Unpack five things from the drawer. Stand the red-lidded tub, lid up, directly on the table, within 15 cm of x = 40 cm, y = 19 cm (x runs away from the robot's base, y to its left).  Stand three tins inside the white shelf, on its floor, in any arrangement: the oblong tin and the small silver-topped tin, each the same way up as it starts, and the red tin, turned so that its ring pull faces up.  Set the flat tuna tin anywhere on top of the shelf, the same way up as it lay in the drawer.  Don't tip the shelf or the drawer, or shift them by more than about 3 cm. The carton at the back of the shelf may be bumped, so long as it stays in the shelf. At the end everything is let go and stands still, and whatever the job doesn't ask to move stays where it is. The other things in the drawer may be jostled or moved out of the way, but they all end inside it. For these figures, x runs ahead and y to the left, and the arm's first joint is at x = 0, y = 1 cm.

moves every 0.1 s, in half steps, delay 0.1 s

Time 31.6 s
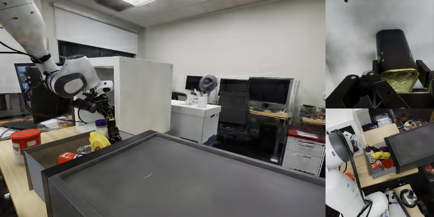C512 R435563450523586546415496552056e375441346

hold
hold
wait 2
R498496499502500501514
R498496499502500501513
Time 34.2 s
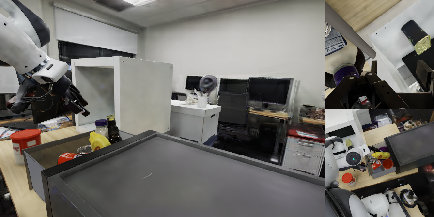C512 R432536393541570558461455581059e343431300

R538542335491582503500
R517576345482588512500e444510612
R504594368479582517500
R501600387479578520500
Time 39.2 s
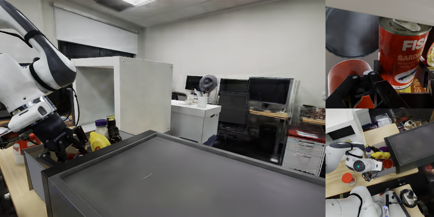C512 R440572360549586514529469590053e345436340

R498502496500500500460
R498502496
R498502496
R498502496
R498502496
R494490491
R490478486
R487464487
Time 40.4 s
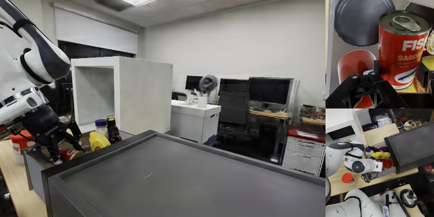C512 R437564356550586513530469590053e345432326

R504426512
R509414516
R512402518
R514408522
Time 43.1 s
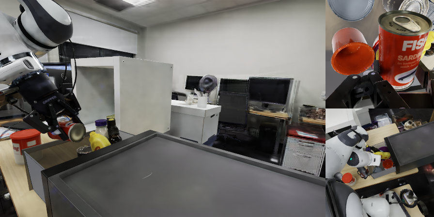C512 R437545357549586514529469590053e349429306

hold
hold
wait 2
R494490520503500495490
R488482540507498493490
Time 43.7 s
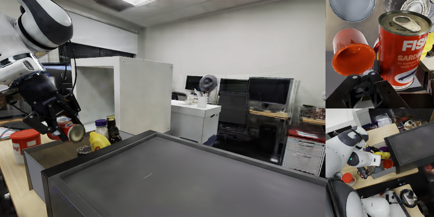C512 R437546357549586514529469591053e348429307

R473468583518498488490
R466454616527496482490
R460454646541500486490
R460460661548502493490
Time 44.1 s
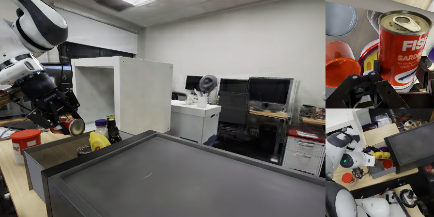C512 R430543372551583524526459587053e345430308

R465482667557508509490
R472506669564512523490
R480536667569518541490
R487562664572520555490
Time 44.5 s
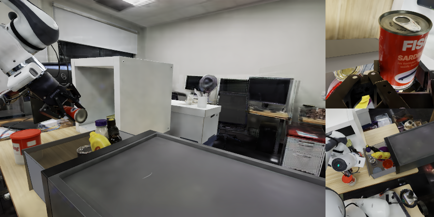C512 R422543397546575547532436570053e343430312

R489584664571520567490e611498582
R487598664571520574490e633506596
R477600668568520579490
R469594672564520584490
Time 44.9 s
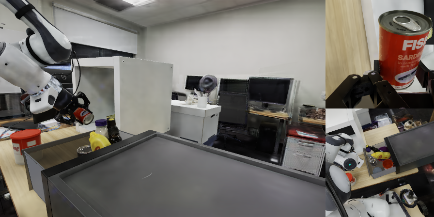C512 R418552417530567568555430545053e354430320

R463578675557524591490
R460566678551524597490
R455548672540524594490
R448536667534520593490
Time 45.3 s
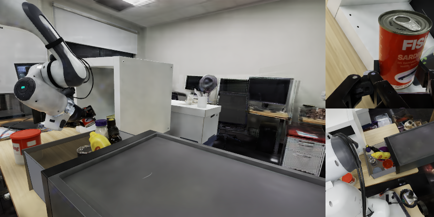C512 R409564443510552585588456517053e374436334

R449524649527516583490
R454514633523514573490
R472518611517510554490
R486522597515508539490
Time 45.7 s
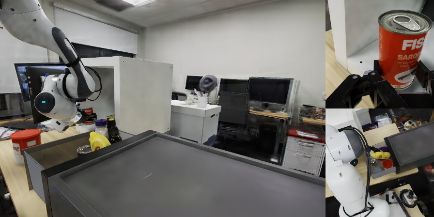C512 R401568460499545589599486508053e386443344

R499526574511506524490
R503528560509504516490
R504524541506502509490
R505520532506502506490
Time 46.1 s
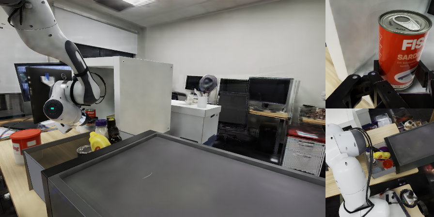C512 R399572469497542591600498505053e392450349

R506510523505500503490
R507502519
R506500513
R505500511
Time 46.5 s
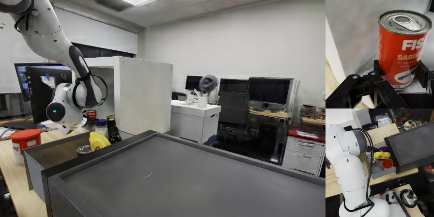C512 R399574471496541591600500504053e395453351

R505500511
R505500511
R504500508
R503500507
R502500504
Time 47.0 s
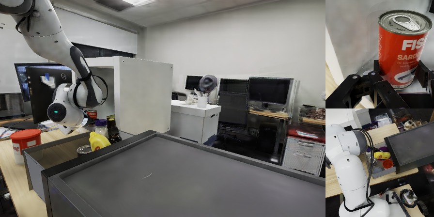C512 R400574472496540591600500505053e395453351

hold
hold
hold
hold
R499500497500502500514
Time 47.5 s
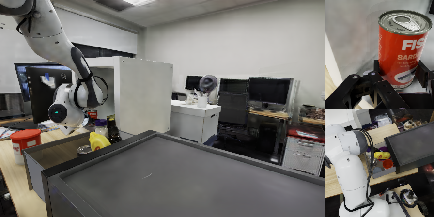C512 R400574472496540592600499505053e395453351

R499500497500502500513
R499500497500502500513
R499500497500502500508
R502490479
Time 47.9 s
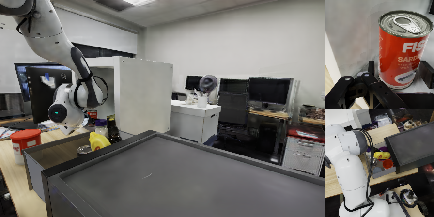C512 R400574473496540592600499505066e395453351

R502480461
R509464436497498493500
R516448415494496487500
R536424389484488463500
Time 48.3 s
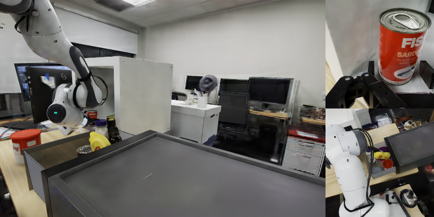C512 R400574470496540591600498505066e394451350

R549408372476480443500
R561394351466472425500
R568386336461468411500
R566388323463462408522
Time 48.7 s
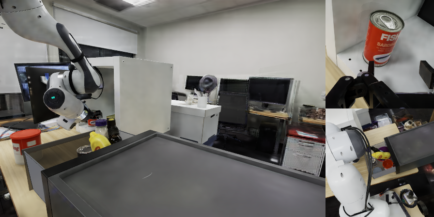C512 R410562454499552586593469519066e381440338

R561396312466456410522
R548412299471448421520
R538426288475444430511
R520436283479436445500
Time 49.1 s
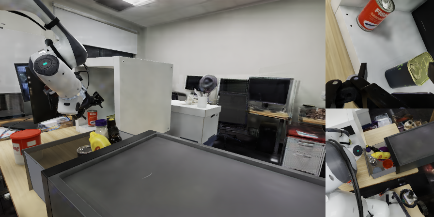C512 R419548431502563578564440548088e360431323

R506446278482432455500
R501460279482430462500e371512402
R500472281481432463500e391516422
R511506300475444462500
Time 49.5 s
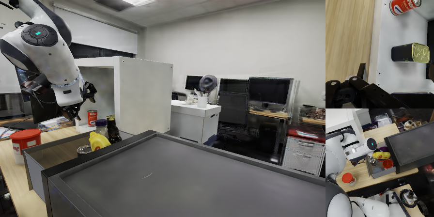C512 R423541401489571570528435570088e344430310

R523538318469456460500
R532578358464480464500
R540602390463496466500
R545608422465510469500
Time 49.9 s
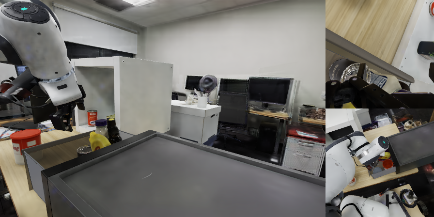C512 R427547379492581558507443582088e339431307

R543606442467516473500
R537584462476516479500
R534566475482514483500
R526542483488508489500
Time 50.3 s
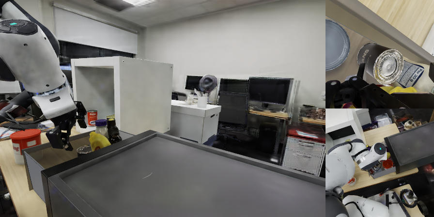C512 R431560373504588547509453588088e343430310

R518526488491504492500
R514512493494500491500
R515504496496500492500
R514502497496500492500
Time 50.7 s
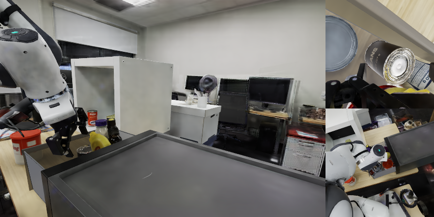C512 R432563372505589545510455589088e347430312

R514502497496500492500
R511502498497500493500
R509504497
R508504496
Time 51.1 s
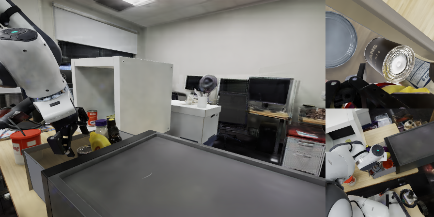C512 R433563372508590544509456589088e347430312

R505502496
R504500498
hold
hold
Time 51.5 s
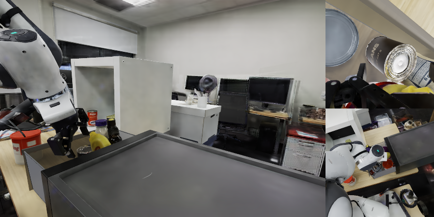C512 R434563372509590543509456589088e347430312

hold
hold
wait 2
R502518511
R506538521503498499500
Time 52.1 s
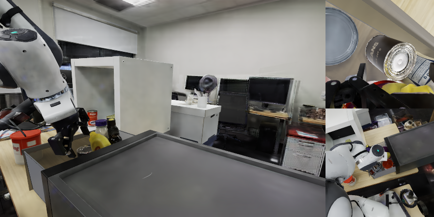C512 R434563372509590544509456589088e348430313

R510554528504496498500
R514566533
R513566531
R513560528498496499500
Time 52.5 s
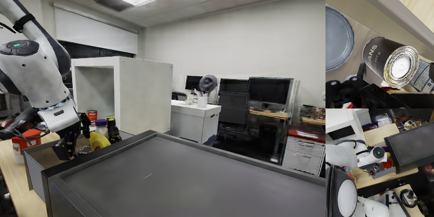C512 R435570375509588546507453588088e357430317

R509550523
R507542519
R506528513
R504516508
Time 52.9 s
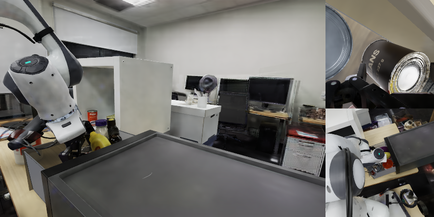C512 R436577378508588547506453588088e367431321

R502506504
hold
hold
hold
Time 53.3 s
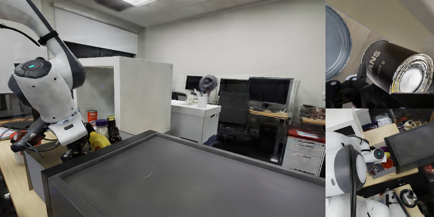C512 R436578379508588546506453588088e369431322

hold
R500500500500502500460
R500500500502502501460
R500500500502502501460
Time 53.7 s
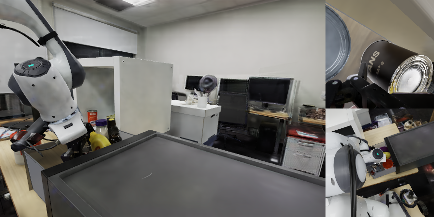C512 R436577379509588546505454589084e369431322

R499500497501500503460
R499500497501500503460
R499500497501500503460
hold
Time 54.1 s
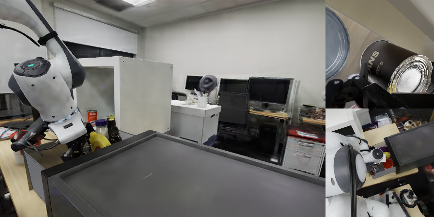C512 R436577379509588546506454588084e369431322

hold
hold
hold
R499492490
R501482481
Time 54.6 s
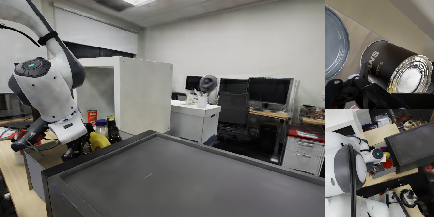C512 R436577379509588546506454588084e369431322

R497468469
R492454458
R482440452
R474428449502500497460
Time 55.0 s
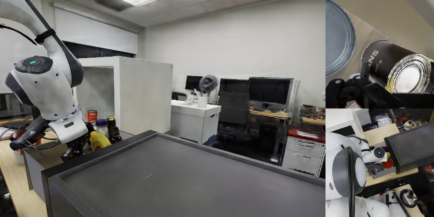C512 R437575375507589545506455589081e365430319

R471408454502500497460
R471390461502500497460
R478362471503502495460
R486344478503502495490
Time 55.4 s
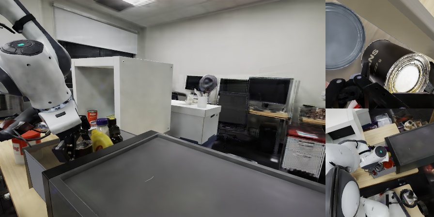C512 R435565371506589545506455589080e350430313

R486346481503502495490
R487358479502502494490
R487390479501504496490
R489418483
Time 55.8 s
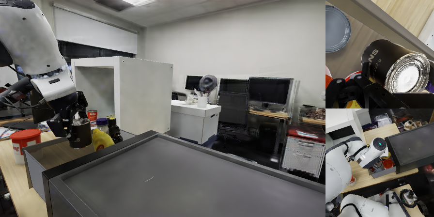C512 R434545370507588546506453588080e331433307

R493448486
R493470488
R495484489
R496490492
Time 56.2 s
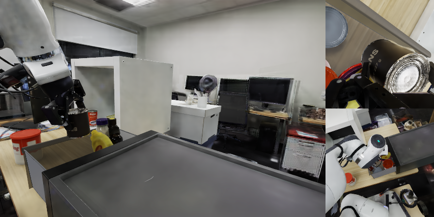C512 R434540369508588547506453588080e324436306

R496490492
R496490492
R497490493
R498490496
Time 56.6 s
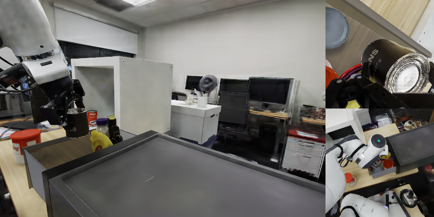C512 R433539369508588546507453588080e323436306

R498494499
hold
hold
R499504502
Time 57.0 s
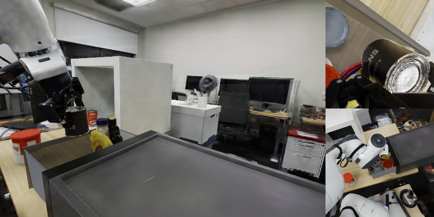C512 R433538368509588546506453588080e322437306

R500504500
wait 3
R490498515499496502490
R477492530499492504490
R453482567498484511490
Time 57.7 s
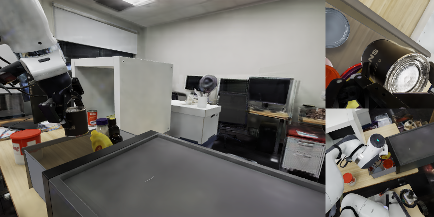C512 R432539369507589545506454589080e321437306

R435470601497480515490
R423470636495480518490
R421476659493482522490
R427500670492490523490
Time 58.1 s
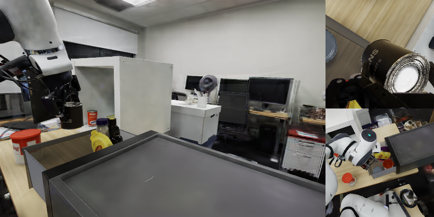C512 R421536383497590543501457590080e323437307

R437522677489498527490
R455546679487508527490
R472564683487516527490
R485578685486522524490
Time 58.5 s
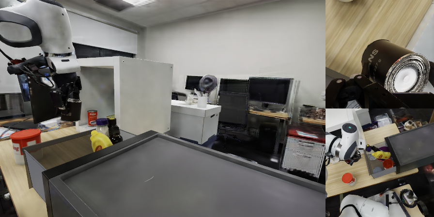C512 R410540405488593535507466594080e333433314

R491584686487524523490
R503584687495526511490
R512580688503528502490
R518568675514526490490
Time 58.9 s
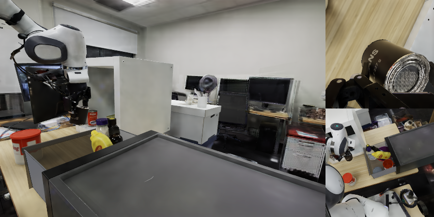C512 R409551427490596528520475595080e356431324

R518560661521524483490
R517550641524520478490
R509546626523518477490
R505546607518512483490
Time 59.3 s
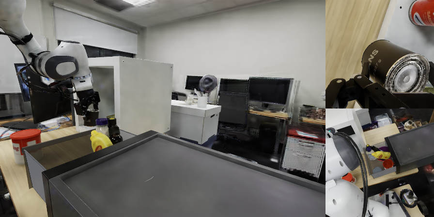C512 R413558444505594534526466590080e373435332

R506546595514508490490
R505542575509504497490
R507538562507500500490
R502536547507498500490
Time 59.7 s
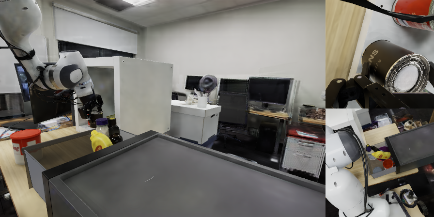C512 R414563454513592538528460587080e379439340

R499534538507498500490
R494526530506498499490
R491520525
R490512522
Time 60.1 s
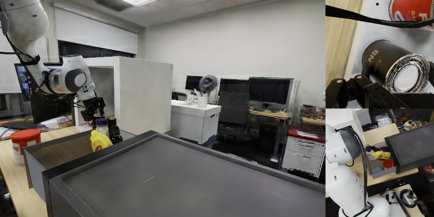C512 R415567456513592538529460587080e382442344

R490508522504498501490
R491508521504498501490
R491508521504498501490
R491508518
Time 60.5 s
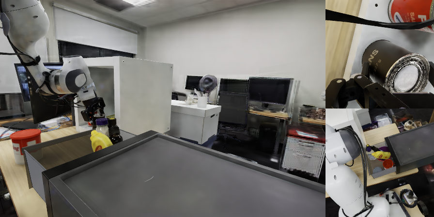C512 R415567457513591539528459587080e382442344

R494508513
R498506506
hold
hold
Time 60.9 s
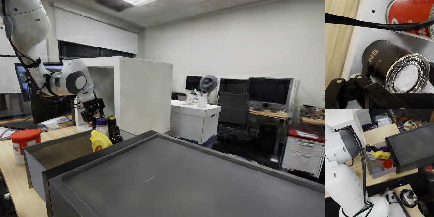C512 R414568459512591540528458586080e382443346

R501496498
hold
hold
hold
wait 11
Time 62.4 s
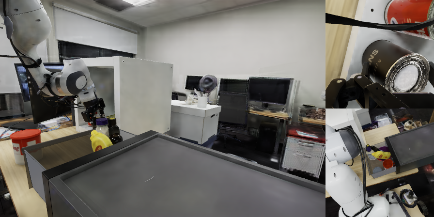C512 R414568459512591540528458586079e382443346

hold
R501502496
R501502496
R501502496
R501502496500500500514
R501502496500500500508
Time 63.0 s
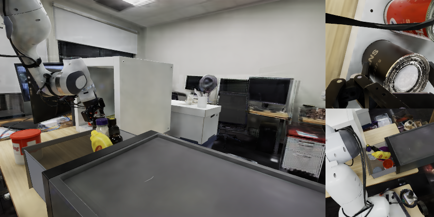C512 R414568459512591540528458586079e382443346

R501500496500500500508
R502500497500500500505
R498486489
R495470482
